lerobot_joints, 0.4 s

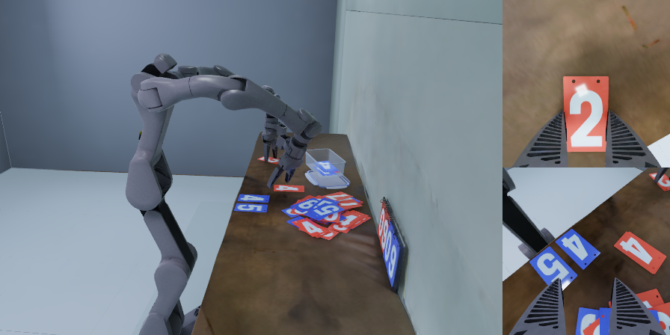R joints 34 -9 -147 -56 67 29 68, 475 7 115, -34 36 -87, 73 69 0, 90. L joints -17 81 113 -72 -31 42 -57, 405 624 14, 0 0 -100, -53 -85 0, 73. Camera 535 -1768 830, -9 93 -34, 99 10 0
{"right_j1.pos": 33.6, "right_j2.pos": -9.0, "right_j3.pos": -146.8, "right_j4.pos": -56.1, "right_j5.pos": 66.6, "right_j6.pos": 29.5, "right_j7.pos": 67.9, "right_grip.pos": 75, "left_j1.pos": -17.5, "left_j2.pos": 81.1, "left_j3.pos": 112.6, "left_j4.pos": -72.0, "left_j5.pos": -31.3, "left_j6.pos": 42.2, "left_j7.pos": -57.0, "left_grip.pos": 61}

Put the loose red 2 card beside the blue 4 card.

{"right_j1.pos": 33.1, "right_j2.pos": -10.2, "right_j3.pos": -146.4, "right_j4.pos": -55.3, "right_j5.pos": 71.6, "right_j6.pos": 21.7, "right_j7.pos": 65.2, "right_grip.pos": 76, "left_j1.pos": -21.2, "left_j2.pos": 84.2, "left_j3.pos": 112.2, "left_j4.pos": -81.2, "left_j5.pos": -31.1, "left_j6.pos": 50.9, "left_j7.pos": -56.1, "left_grip.pos": 58}
